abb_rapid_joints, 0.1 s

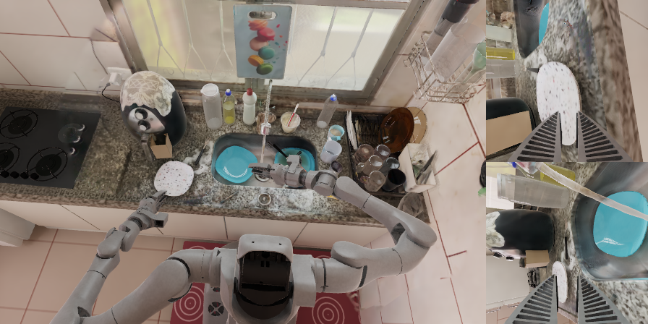R joints -4 -75 -68 -128 155 -14 -17, 471 39 302, 35 82 -45, -16 -42 -89, 29. L joints 140 48 -54 -127 29 -9 -9, 356 441 203, 78 -15 -61, -60 12 -79, 23. Camera -115 49 1420, 48 3 -88, 7 -100 1
T_ROB_R: MoveAbsJ [-4.1,-74.6,-67.6,-127.9,155.3,-14.2,-17.1], vmax, fine, tool0;
T_ROB_R: g_MoveTo 29.4;
T_ROB_L: MoveAbsJ [140.3,48.0,-53.6,-126.7,29.0,-8.5,-8.7], vmax, fine, tool0;
T_ROB_L: g_MoveTo 23.0;

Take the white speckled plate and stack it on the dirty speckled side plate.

T_ROB_R: MoveAbsJ [-4.2,-74.6,-67.5,-127.9,155.3,-14.2,-17.1], vmax, fine, tool0;
T_ROB_R: g_MoveTo 30.5;
T_ROB_L: MoveAbsJ [142.4,45.0,-56.6,-128.6,28.1,-10.4,-9.7], vmax, fine, tool0;
T_ROB_L: g_MoveTo 23.7;
